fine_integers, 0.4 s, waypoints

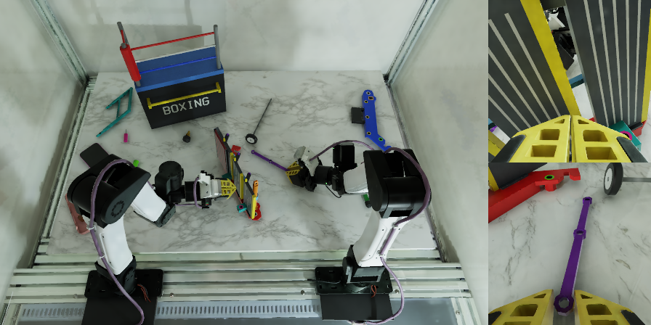R 327 -161 25, 37 81 -46, 90 -43 -3, 13. L 238 18 91, 13 -98 -15, -96 -9 -28, 0. Camera -170 -5 946, 50 -1 -87, -1 -100 1
32707,-16086,2543,-19387,-11942,-11576,1266,23787,1809,9083,12768,-14835,14151,0

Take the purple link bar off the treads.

32277,-16090,1689,-18802,-12112,-12038,0,23788,1809,9077,12765,-14834,14155,0
